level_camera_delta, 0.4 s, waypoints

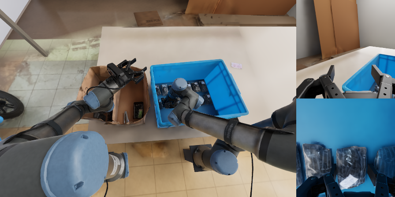R 197 809 305, 1 100 0, -99 1 -14, 63. L -21 455 393, 69 0 72, 72 -1 -69, 75. Camera 831, 4 92 39, 100 -4 0

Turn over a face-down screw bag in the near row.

R495341532500500500499 L500500500500500500499
